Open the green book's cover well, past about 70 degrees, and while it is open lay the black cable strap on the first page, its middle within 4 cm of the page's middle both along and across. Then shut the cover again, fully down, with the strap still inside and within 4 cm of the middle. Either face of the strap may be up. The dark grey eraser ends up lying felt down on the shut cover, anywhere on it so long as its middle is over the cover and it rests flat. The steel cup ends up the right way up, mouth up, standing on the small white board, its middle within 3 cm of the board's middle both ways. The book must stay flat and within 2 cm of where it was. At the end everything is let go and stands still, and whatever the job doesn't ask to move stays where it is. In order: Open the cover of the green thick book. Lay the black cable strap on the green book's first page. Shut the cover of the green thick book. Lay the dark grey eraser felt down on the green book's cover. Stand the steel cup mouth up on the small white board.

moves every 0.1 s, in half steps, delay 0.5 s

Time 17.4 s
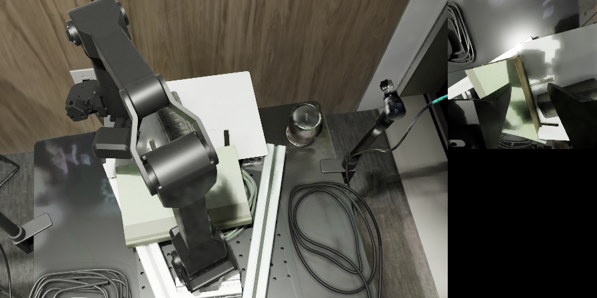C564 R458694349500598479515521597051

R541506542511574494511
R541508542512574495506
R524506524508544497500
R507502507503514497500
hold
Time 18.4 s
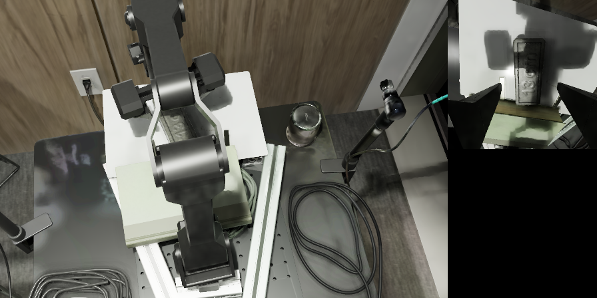C564 R473698365500600499592500538078

R500528506
R501560511
R499566507
R500558503
R501530501501500501460
R501510499500500500460
R500500500500500500473
R499500499500500500492
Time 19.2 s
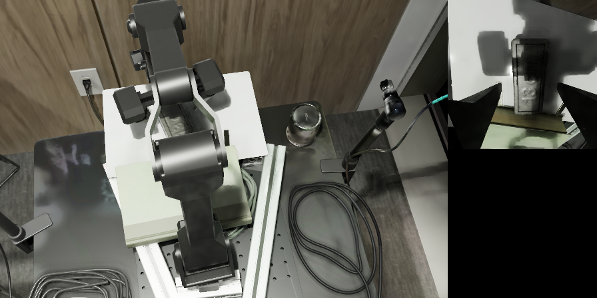C564 R473706366500600499593500538078

R500500500500500500493
R500502500500500500493
R500500500500500500493
hold
hold
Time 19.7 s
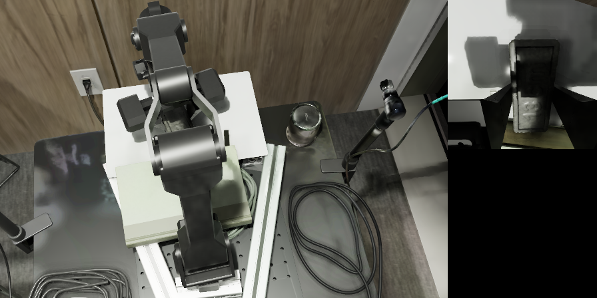C564 R474710366500600499593500538044

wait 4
R500460500
R500422500
R495418488500486500490
R490438472503472500490
R479468449504450498490
R474488431505434497490
R470500422505426497490
R472498424507428498490
R470498422506428500490
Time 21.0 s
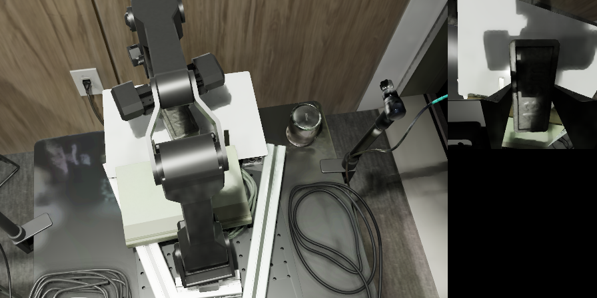C564 R473696364500600500589500546044

R470498422507426498490
R480506426507434498490
R488514430510442498490
R501526436511456497490
R507534444513464498490
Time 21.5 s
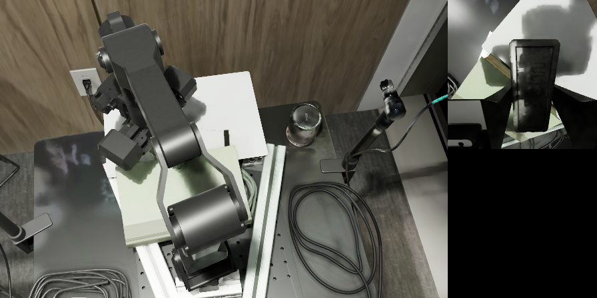C564 R467694348499600504553497585044

R508532470507482498490
R502528489503494500490
R500514500
R500504500
hold
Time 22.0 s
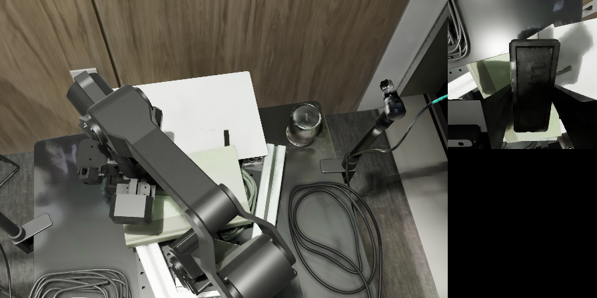C564 R464698330496599512502488599044

hold
R500498500500500500527
R500494500500500500527
R503462505500500500525
R506430511
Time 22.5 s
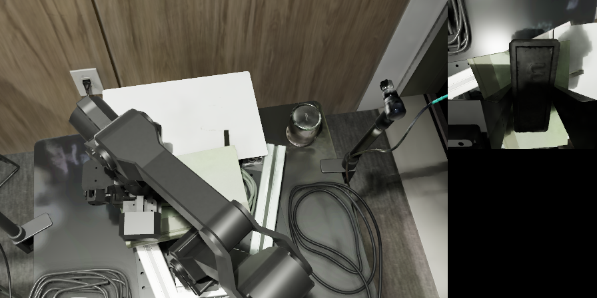C564 R464702329496599514499486599044

R538448539496530502500
R567482563492558500500
R584502578489570501500
R582504576490568502500
R585506579490570502500
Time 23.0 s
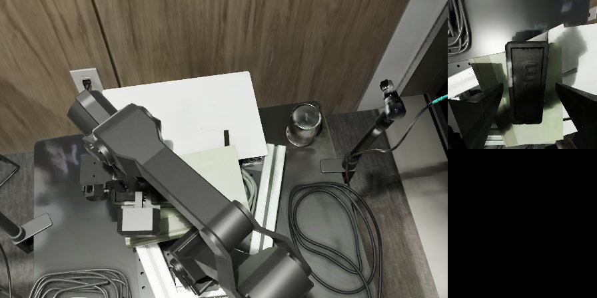C564 R464697330496599514499486599074

R585506579490568502500
R585504579490570502500
R584504578490570502500
R584504580492570500500
R584506578489570501500
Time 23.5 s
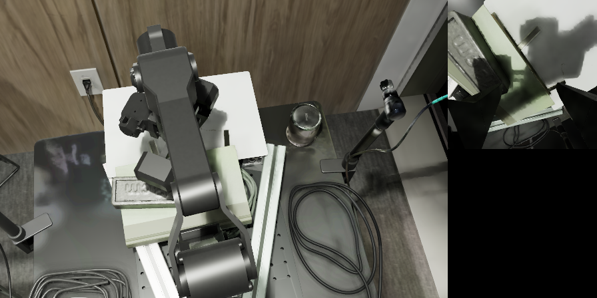C564 R484693347501600506552494585076

R586510566489564501500
R588514555487558499500
R592520532484538499500
R597524515480520498500
R599528503480512498500
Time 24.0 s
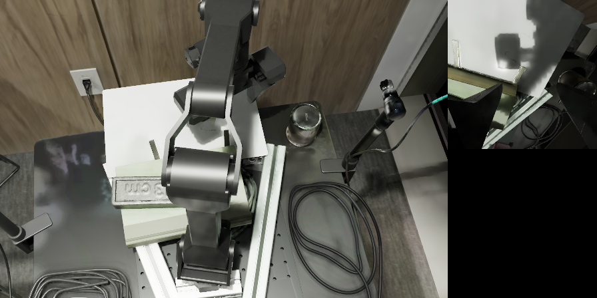C564 R504694367502600497592500540076

R599528500480512498500
R557518500489506498500
R520506499
R496502502
hold
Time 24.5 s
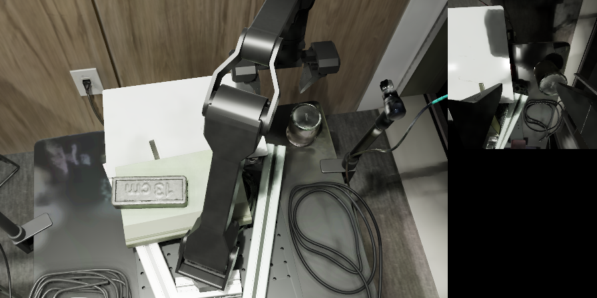C564 R525699375500599484599501510076

hold
hold
R504528487489502501500
R509554478479500500500
R508564473477500498500
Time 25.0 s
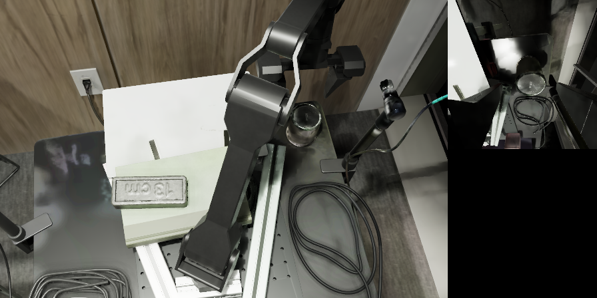C564 R535702375501597477600501506076

R507556477482500500500
R505548483484500499500
R502546486486500498500
R501526490493500499474
R500510497499500499474
R500500500500500500488
R500500500500500500493
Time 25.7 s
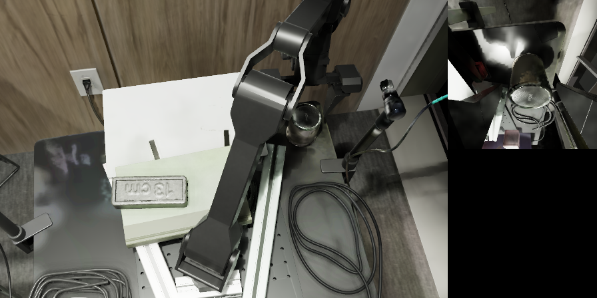C564 R536714370501593464600501507076

R500500500500500500493
R500500500500500500493
hold
hold
hold
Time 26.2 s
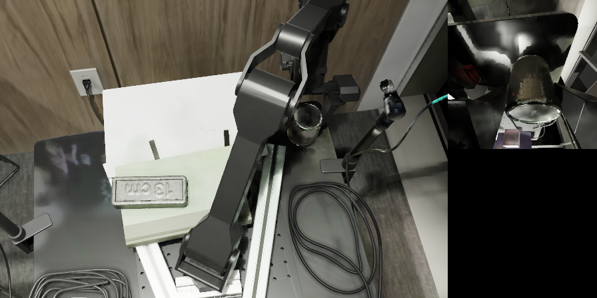C564 R536718368502592460600501506057

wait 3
R497462519514500502490
R492424536528500501490
R470414540544504502490
R449426532551506503504
R429442522558508501500
R420448520564512501500
R416464516565508502500
R416476513565504502490
R418494510567502501490
R420504509567500501504
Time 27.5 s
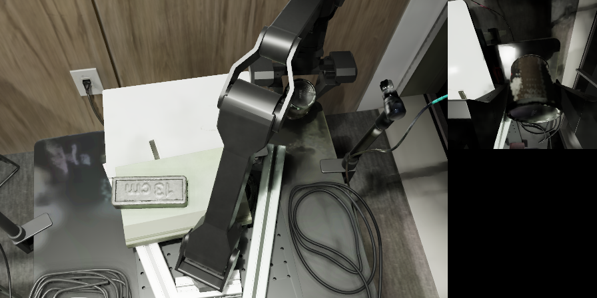C564 R527701376499600494600501503057

R421508507567498501500
R421506507567498501500
R424510507565498499490
R428510505565498499490
R448526501551500500490
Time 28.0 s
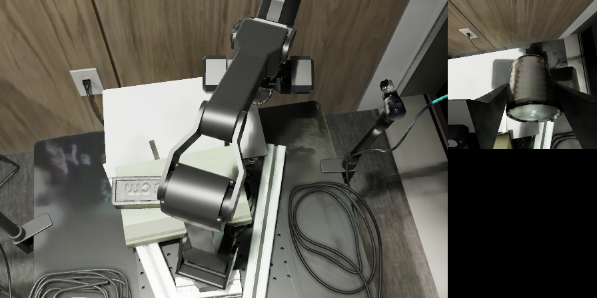C564 R509697379500590544600501498057

R466542499537500501504
R487538499518500500500
R494526500507500501500
R500510503
R500504500500500500490
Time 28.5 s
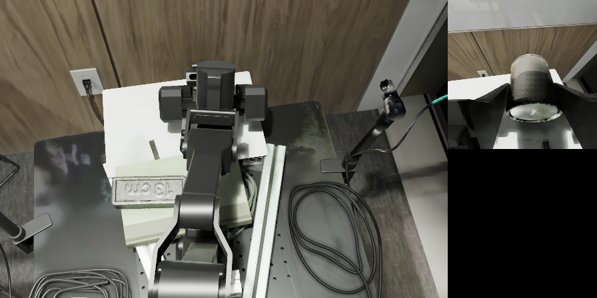C564 R490700382498553585600501501057

hold
hold
R500504497500500500504
hold
hold
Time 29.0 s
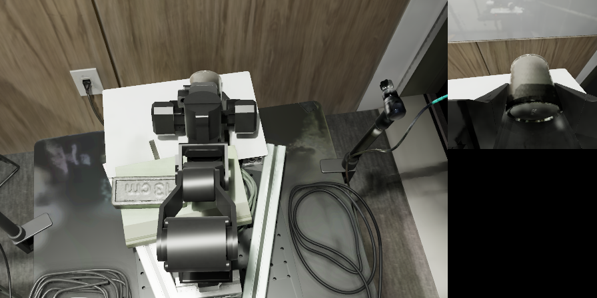C564 R487706382499541591600501501057

hold
R500502500500500500490
R500502500500500500515
R500502500499500499515
R500502500499500499511
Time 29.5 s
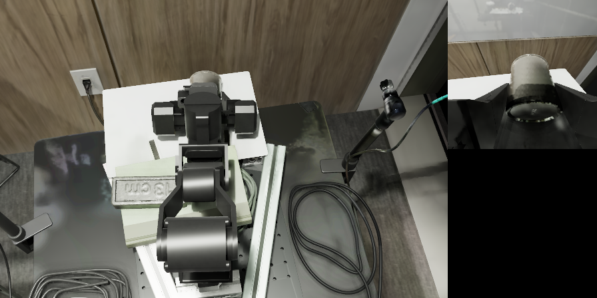C564 R487706382498541591600501501057

hold
R500494503
hold
hold
R499502501472500502500
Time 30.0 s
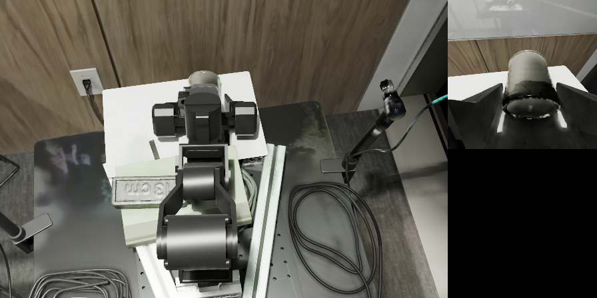C564 R487707381499543590600501501070

R500506503445500502500
R499508501429500501500
R500504503431500500500
R500502503432500498500
R500504500431500500500
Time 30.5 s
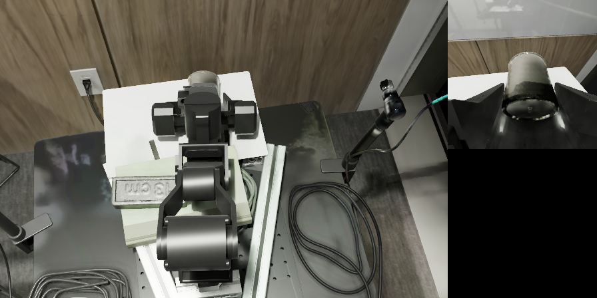C564 R487706382499543590600501501070

R499504501431500500500
R499502501431500500500
R500502500431500500500
R499500501432500501500
R500500500431500500500
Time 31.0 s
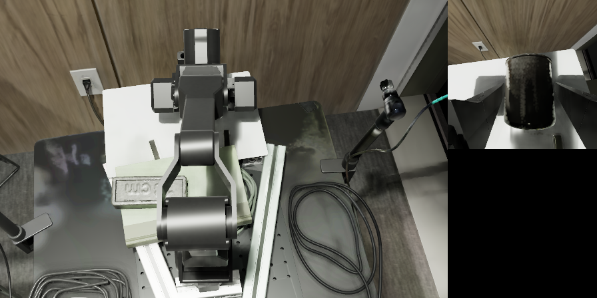C564 R487708382499586551600501500070

R500500500431500500500
R500498500457500499480
R499498499487500499480
R501498501501500501491
R500500500500500500493
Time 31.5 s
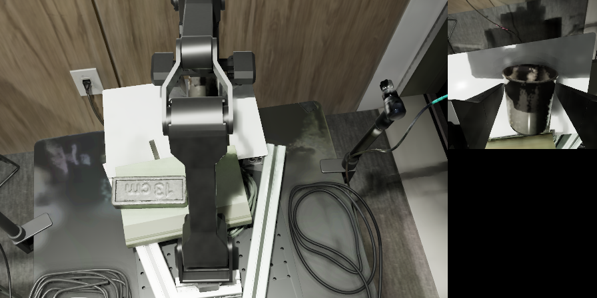C564 R487708382500600493600500500070

R500498500500500500493
R500500500500500500493
hold
hold
R496480496524500500490
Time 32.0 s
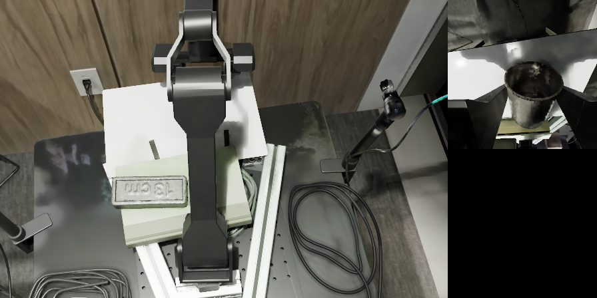C564 R487708381500595469600500500058

R490460491550498502490
R485462489565494502490
R484474488568492505504
R484482485567492506500
R484478488568490505500
R484478485568490505500
R484478485568490505500
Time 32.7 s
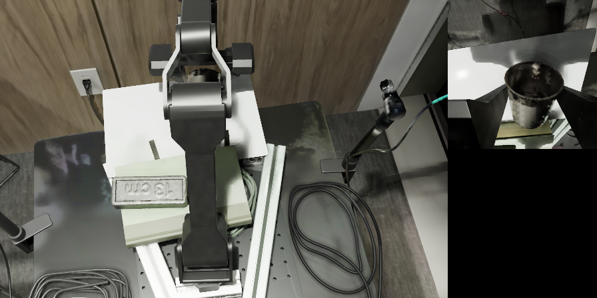C564 R486703380500600490600500501057

R485488484565494505500
R484494485564496506500
R485506484563498508500
R485512484563500508500
R488516486550500507500
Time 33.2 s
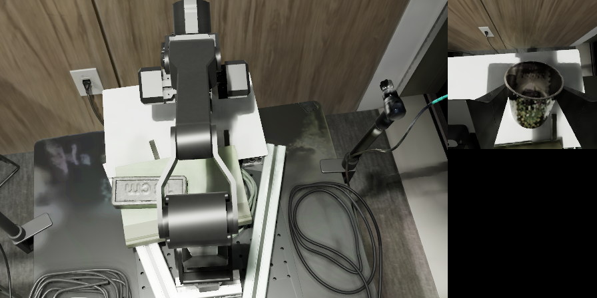C564 R482698377493585553599502511057

R491516489537500504500
R496516496520500502500
R499520499507500501500
R501512501
R499504499
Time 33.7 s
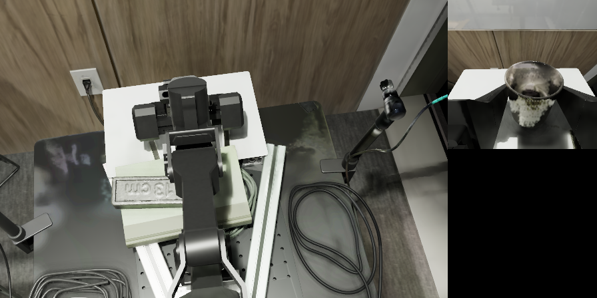C564 R478699375488550586599501514057

hold
R500504497
hold
hold
R500502500497500500524
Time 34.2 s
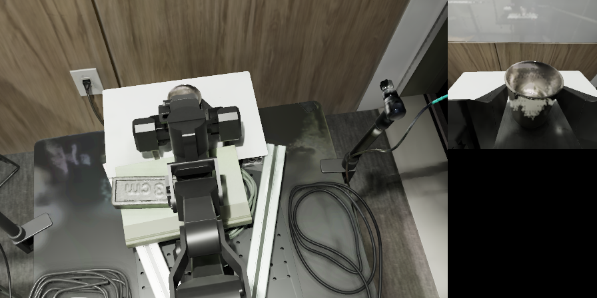C564 R477702375487538592599501513057

R500502500497500500524
R499498501500500500515
hold
hold
hold
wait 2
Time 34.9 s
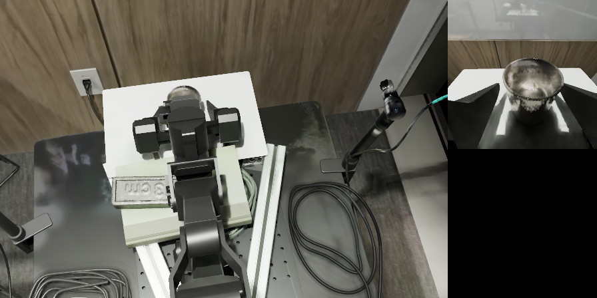C564 R477703374487539591599501513082

hold
R501470496
R501442490
R502434486494500500506
R503440484489500498506
R502450483479500497500
R502456483473502497500
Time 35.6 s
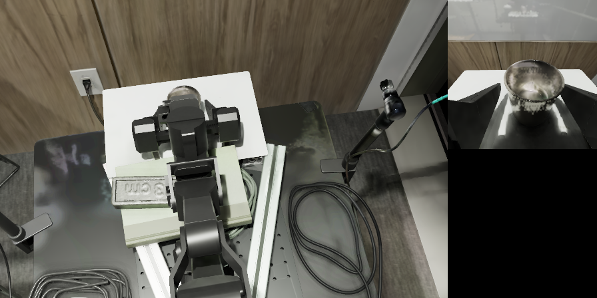C564 R477701374487538592599501514080

R503460481469502496500
R503460481469502496500
R501478487481500497500
R501494496493500499500
hold
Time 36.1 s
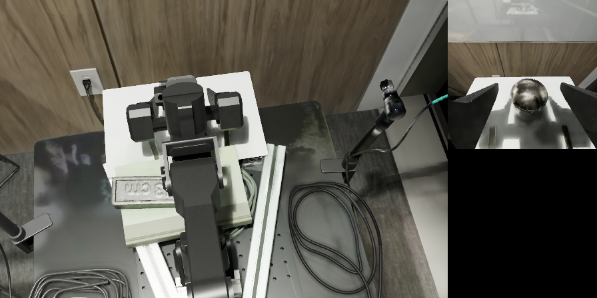C564 R478688371488549587599501513086

hold
hold
hold
hold
hold
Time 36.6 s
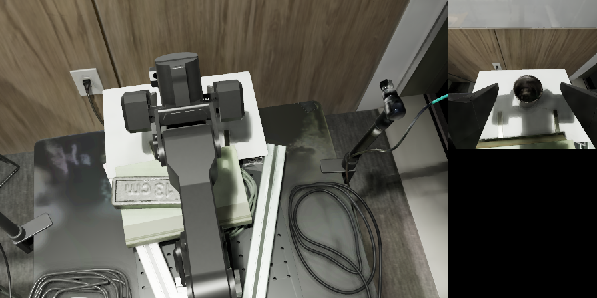C564 R478682368490563577599501512086

hold
hold
hold
hold
hold
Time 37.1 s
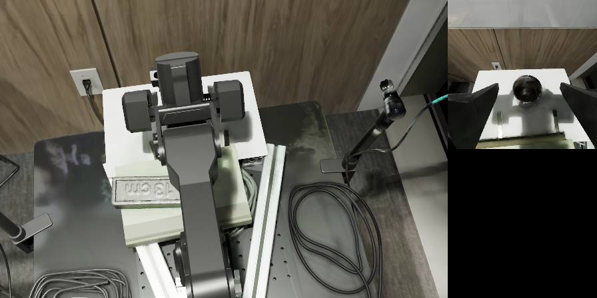C564 R479682368490563577599501512086

hold
hold
hold
hold
hold
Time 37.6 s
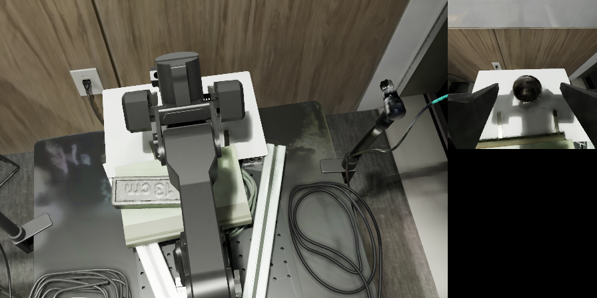C564 R479682368490563577599501512086

done
